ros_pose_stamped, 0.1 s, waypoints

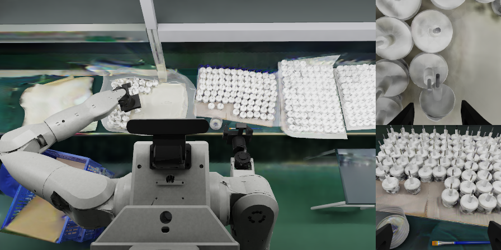R 365 -270 125, 91 -1 -42, -1 -100 0, 89. L 503 241 56, 18 -10 -98, 21 -97 14, 43. Camera -31 -48 1257, 34 1 -94, -1 -100 -1
right_pose: {position: {x: 0.3646, y: -0.2703, z: 0.1247}, orientation: {x: 0.841, y: -0.006, z: 0.541, w: 0.005}}
right_gripper: {position: 0.0888}
left_pose: {position: {x: 0.5029, y: 0.2406, z: 0.0560}, orientation: {x: 0.988, y: 0.111, z: 0.085, w: 0.060}}
left_gripper: {position: 0.0430}

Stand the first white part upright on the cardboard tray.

right_pose: {position: {x: 0.3646, y: -0.2694, z: 0.1244}, orientation: {x: 0.841, y: -0.004, z: 0.542, w: 0.003}}
left_pose: {position: {x: 0.5049, y: 0.2406, z: 0.0420}, orientation: {x: 0.988, y: 0.110, z: 0.088, w: 0.061}}
left_gripper: {position: 0.0438}
